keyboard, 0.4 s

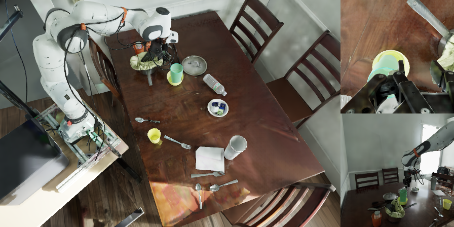R -46 1054 923, -4 100 -5, -74 0 67, 44. Camera 1296, 1 89 46, 100 -1 0

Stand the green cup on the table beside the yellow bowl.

> d27 f19 w19 i1 l2
